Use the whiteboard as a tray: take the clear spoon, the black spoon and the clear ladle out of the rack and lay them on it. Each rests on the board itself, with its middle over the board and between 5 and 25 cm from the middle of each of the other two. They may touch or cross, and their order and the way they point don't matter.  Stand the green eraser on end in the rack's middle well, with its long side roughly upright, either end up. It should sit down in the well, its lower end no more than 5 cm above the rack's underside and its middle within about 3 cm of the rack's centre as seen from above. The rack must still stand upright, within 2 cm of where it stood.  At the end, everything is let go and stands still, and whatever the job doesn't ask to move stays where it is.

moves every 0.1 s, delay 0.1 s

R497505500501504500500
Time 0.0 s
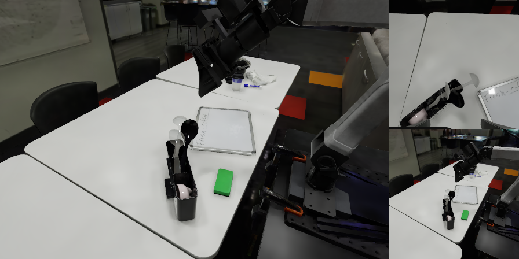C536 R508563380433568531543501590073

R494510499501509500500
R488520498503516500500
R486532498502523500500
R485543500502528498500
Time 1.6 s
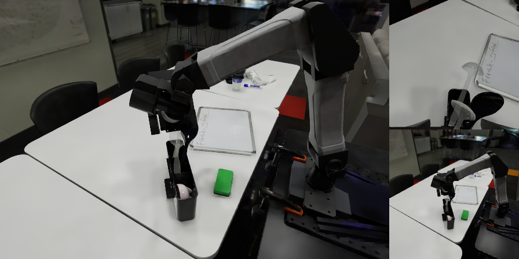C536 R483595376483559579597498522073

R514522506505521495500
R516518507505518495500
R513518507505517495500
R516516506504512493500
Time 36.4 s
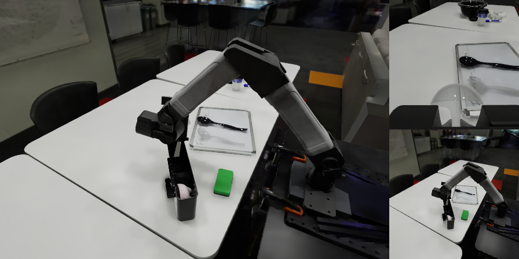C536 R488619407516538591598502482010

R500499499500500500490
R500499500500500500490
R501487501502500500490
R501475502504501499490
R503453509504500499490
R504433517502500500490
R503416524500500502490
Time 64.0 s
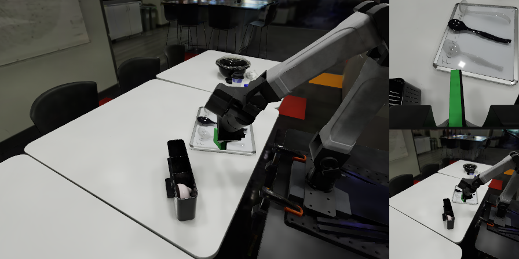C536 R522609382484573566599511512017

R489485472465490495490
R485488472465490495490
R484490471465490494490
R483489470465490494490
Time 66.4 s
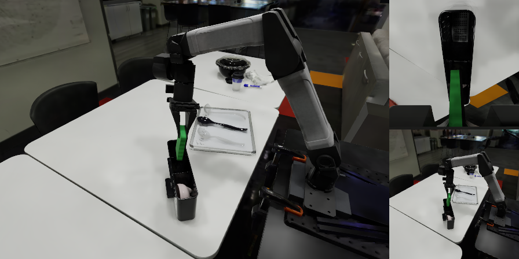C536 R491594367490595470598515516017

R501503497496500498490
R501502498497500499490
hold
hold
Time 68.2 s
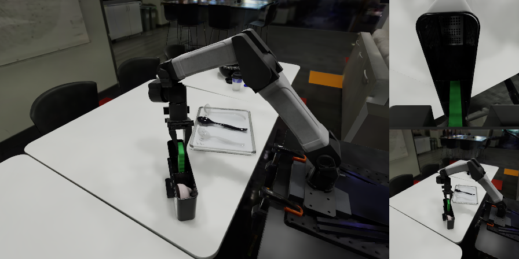C536 R490609367503592460599503515017

R496524501504500499490
R496521501504500499490
R497522501504500499490
R498522500504500499490
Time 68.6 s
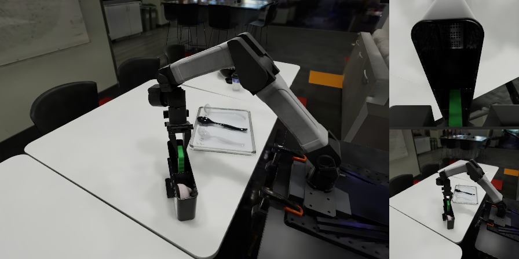C536 R490613367504592460599503515017

R499523500504500499490
R500523499504500499490
R500523499503500498490
R500523499503500498490
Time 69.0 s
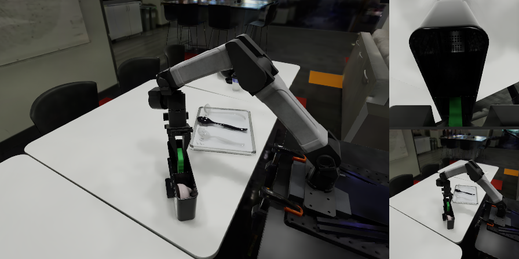C536 R489616367503592460599503515017

R500523499503500498490
R500519499504500499490
R500515499504500499490
R500513499504500499490
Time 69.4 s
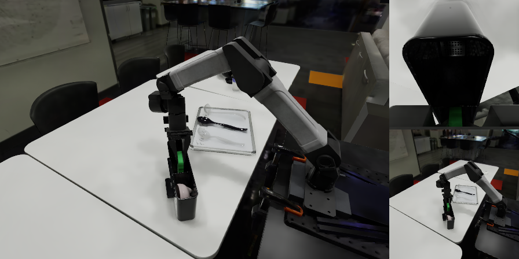C536 R489619367503592460599503515017

R500511499504500499490
R501511499504500498490
R501511499503500498490
R501509499503500498490
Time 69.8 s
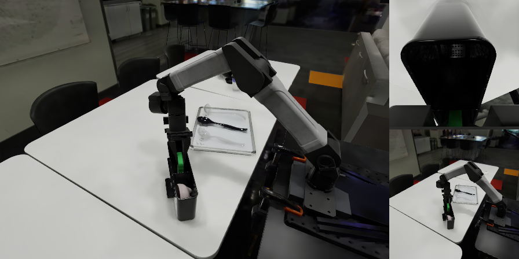C536 R489620367504592461599503515017

R500506500
R501505501
R501503501
hold
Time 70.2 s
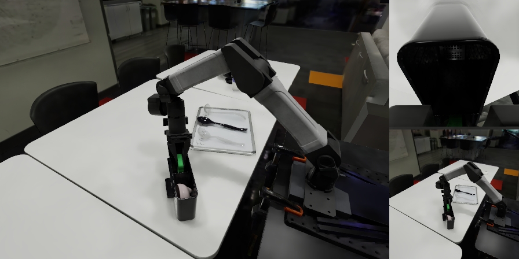C536 R489621367504593463599501515017

hold
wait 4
R500499500500500500514
R500499500500500500512
R500499500499500500511
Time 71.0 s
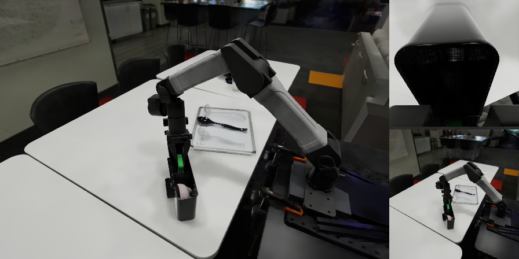C536 R489622367505593464599501515024

hold
hold
hold
R500498500
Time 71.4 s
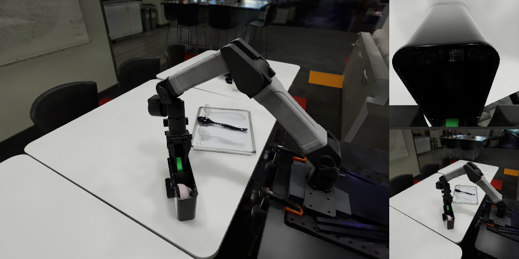C536 R489622367505593463599501515026

R500498500
R497487501501500503500
R494476502503500506500
R496455501504500510500
R497435501506500514500
R498428501507500515540
R498432500506500514540
R502456499504500508534
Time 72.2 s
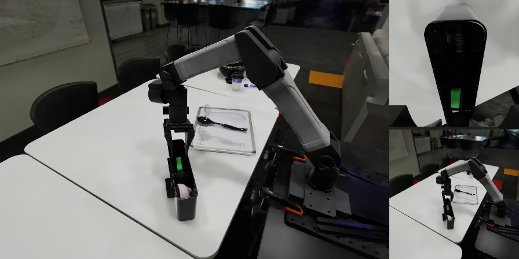C536 R488609367495595468598510515051

R505477497501500503512
R506488497
R506489497
R506489497
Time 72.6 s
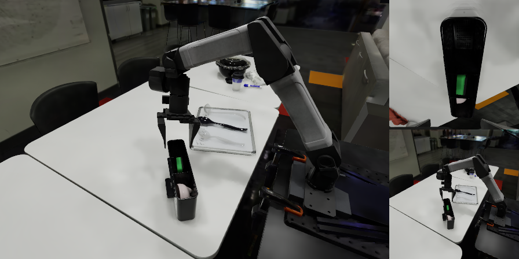C536 R488603368491595470598514516073

R505489497
R504488498
R501488499
R500491499
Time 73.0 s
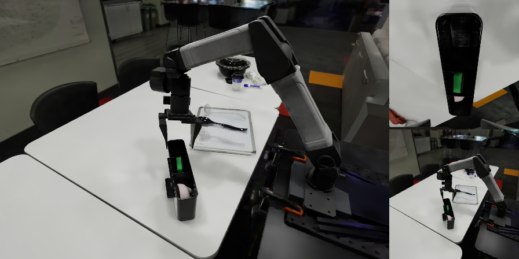C536 R489602367492595470598513516073

R500496499
hold
R500503499
R500502500
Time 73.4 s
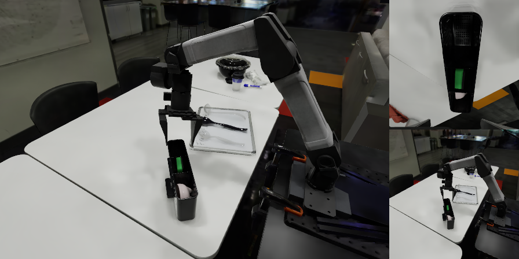C536 R489600367490595471598515516073

R499502500
hold
hold
hold
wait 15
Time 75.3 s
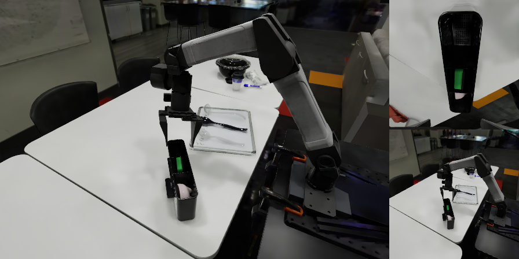C536 R489601367491595470598514516073

hold
hold
hold
hold
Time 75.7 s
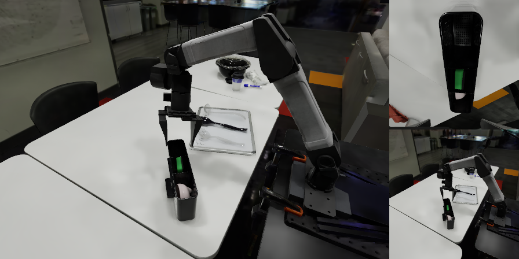C536 R489601367490595470598515516073

done
